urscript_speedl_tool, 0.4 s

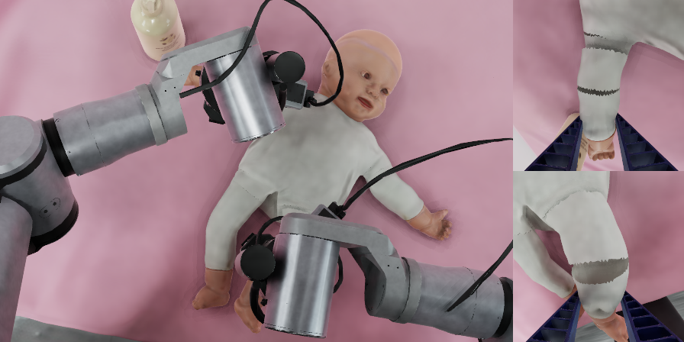R 23 951 4, -6 100 5, 74 8 -67, 49. L -53 958 304, -9 95 29, -22 27 -94, 42. Camera 1034, 0 99 17, 100 0 0

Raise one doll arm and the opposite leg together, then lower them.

speedl(in_tool([0.063, -0.033, -0.055, 0.00, 0.00, 0.17]), a=5) # right
rq_move(169) # right
speedl(in_tool([0.027, 0.008, -0.059, -0.05, -0.44, -0.20]), a=5) # left
rq_move(183) # left
